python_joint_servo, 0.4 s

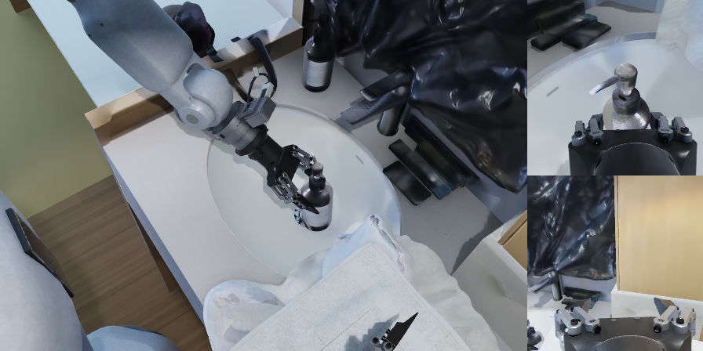R joints -123 33 108 138 90 -37 -3, 421 -330 279, 92 26 -30, 27 -96 -1, 90. L joints 137 56 -65 -97 -100 -8 2, 548 9 -43, 41 -66 -63, -82 -57 6, 60. Camera 187 -329 821, 30 43 -85, 83 -56 0
right.servo_j([-2.147, 0.583, 1.891, 2.405, 1.571, -0.639, -0.054])
right.gripper.move(0.090)
left.servo_j([2.393, 0.976, -1.139, -1.693, -1.750, -0.140, 0.028])
left.gripper.move(0.060)

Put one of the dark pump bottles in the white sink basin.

left.servo_j([2.420, 0.981, -1.138, -1.673, -1.738, -0.162, 0.039])
left.gripper.move(0.020)
